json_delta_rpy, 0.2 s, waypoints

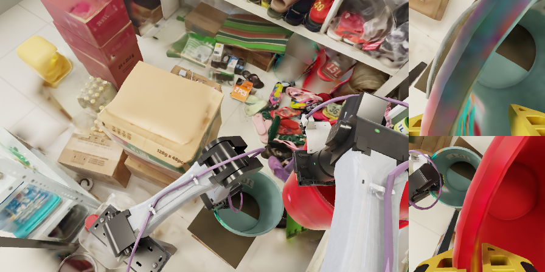R 355 -96 160, 14 6 -99, 60 -80 4, 5. L 275 56 -293, 20 -5 -98, 62 -77 17, 42. Camera 89 -9 702, 34 25 -91, 59 -81 0

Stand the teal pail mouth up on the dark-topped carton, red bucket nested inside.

{"right": {"position": {"x": 0.0, "y": 0.0, "z": 0.1}, "grip": 0.00}, "left": {"position": {"x": -14.4, "y": 9.4, "z": -3.7}, "rotation": {"roll": 2.3, "pitch": 2.9, "yaw": 0.3}}}
